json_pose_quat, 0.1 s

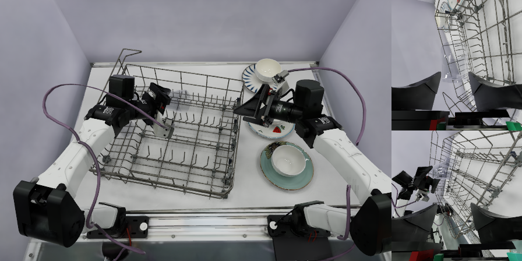R 306 -110 241, 50 80 -33, 24 -50 -83, 88. L 361 142 232, 44 -73 -52, -45 32 -83, 71. Camera -111 44 856, 50 0 -87, -1 -100 0
{"right": {"position": [0.306, -0.110, 0.241], "rotation": [0.500, -0.815, 0.030, -0.291], "gripper": 0.088}, "left": {"position": [0.361, 0.142, 0.232], "rotation": [0.079, -0.326, 0.810, -0.481], "gripper": 0.071}}

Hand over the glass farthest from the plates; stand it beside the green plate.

{"right": {"position": [0.325, -0.073, 0.257], "rotation": [0.553, -0.761, 0.135, -0.312]}, "left": {"position": [0.376, 0.099, 0.270], "rotation": [0.101, -0.225, 0.763, -0.597], "gripper": 0.048}}
